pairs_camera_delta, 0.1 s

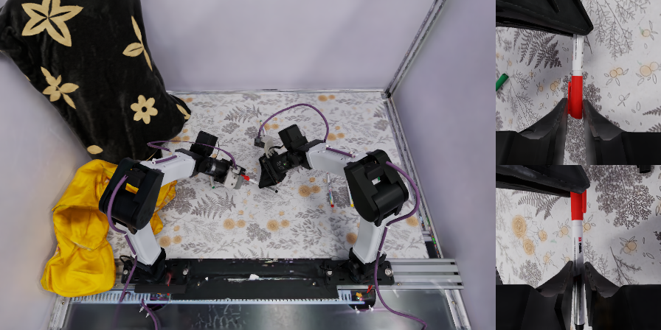R 47 60 1009, -74 34 58, 43 -41 80, 10. L -22 38 1021, 84 31 45, -36 93 2, 13. Camera 972, -2 -50 -87

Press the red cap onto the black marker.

R: position x=-18 y=-24 z=-8 rotation rx=+5.2 ry=-4.3 rz=+0.9 grip=-9 | L: position x=+23 y=+11 z=-23 rotation rx=-0.2 ry=+5.3 rz=+2.1 grip=-13
